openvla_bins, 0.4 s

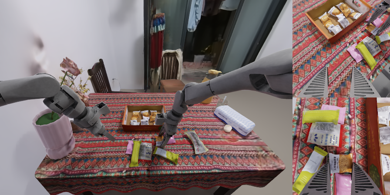R 97 273 755, -26 80 54, -5 -57 82, 68. L -206 210 654, 22 61 76, 76 37 -53, 70. Base. Camera 677, 0 -82 -57

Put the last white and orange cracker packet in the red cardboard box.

120 79 100 127 171 160 134 128 128 128 128 128 128 152 128 128 128
